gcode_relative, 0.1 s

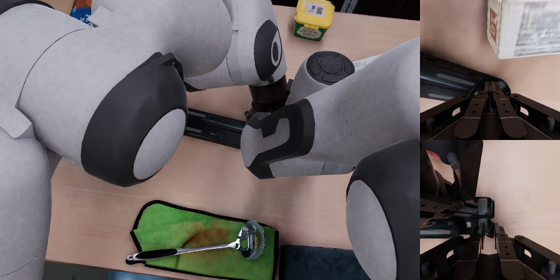R 421 -121 26, -1 0 -100, -10 -99 0, 13. L 466 -94 28, -36 -35 -86, 45 -88 17, 1. Camera 60 -1 888, 39 6 -92, 15 -99 0

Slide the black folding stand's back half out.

T1 G91 G1 X0.0 Y0.0 Z0.0 A0.0 B0.0 C0.1 S0.1
T2 G91 G1 X0.4 Y-0.1 Z0.2 A0.0 B0.0 C0.0 S0.8
